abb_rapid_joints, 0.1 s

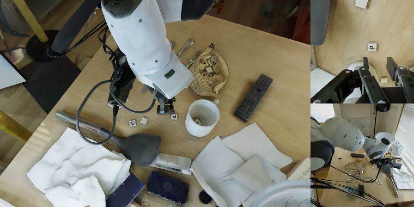R joints -18 45 20 -94 1 138 -88, 688 43 79, 1 26 -96, -100 8 1, 35. Camera 961 -1 596, -47 0 -88, 0 100 0
MoveAbsJ [-17.9,45.4,20.2,-93.9,0.5,137.7,-88.0], vmax, fine, tool0;
g_MoveTo 34.8;

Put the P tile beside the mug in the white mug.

MoveAbsJ [-16.7,48.4,19.5,-92.3,-0.4,139.3,-87.4], vmax, fine, tool0;
g_MoveTo 34.2;
